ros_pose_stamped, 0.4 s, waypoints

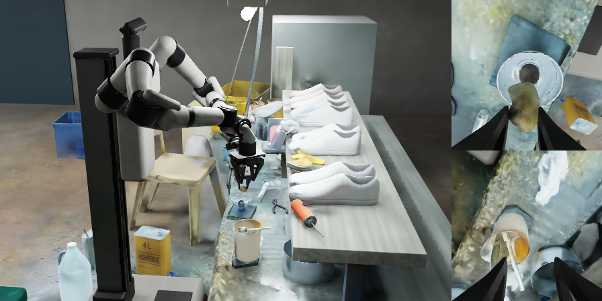R 395 -165 249, 0 0 -100, 82 58 0, 44. L 364 79 114, -1 0 -100, -98 -21 1, 26. Camera 498 -1749 928, -10 93 -34, 99 11 0
right_pose: {position: {x: 0.3946, y: -0.1648, z: 0.2494}, orientation: {x: 0.459, y: 0.888, z: -0.002, w: 0.001}}
right_gripper: {position: 0.0437}
left_pose: {position: {x: 0.3641, y: 0.0791, z: 0.1138}, orientation: {x: 0.777, y: -0.629, z: -0.005, w: 0.001}}
left_gripper: {position: 0.0262}

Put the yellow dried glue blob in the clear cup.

right_pose: {position: {x: 0.3946, y: -0.1648, z: 0.2493}, orientation: {x: 0.459, y: 0.888, z: -0.002, w: 0.001}}
right_gripper: {position: 0.0446}
left_pose: {position: {x: 0.3565, y: 0.0760, z: 0.0938}, orientation: {x: 0.772, y: -0.635, z: -0.004, w: -0.001}}
left_gripper: {position: 0.0094}
